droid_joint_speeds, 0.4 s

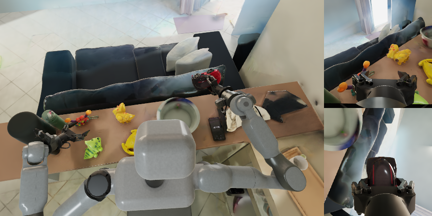R joints 55 -7 -69 121 -5 4 -49, 526 -312 301, 81 30 -51, 38 40 83, 82. L joints 133 -39 -110 -121 -48 30 52, 332 409 176, 68 -43 -59, -57 -82 -7, 89. Camera -98 -22 1190, 46 -3 -89, -6 -100 0

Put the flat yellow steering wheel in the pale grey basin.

[0.00, 0.00, 0.00, 0.00, 0.00, 0.00, 0.00, 0.55, 0.00, 0.79, 0.12, 0.13, 0.18, -0.29, 0.20, 0.00]
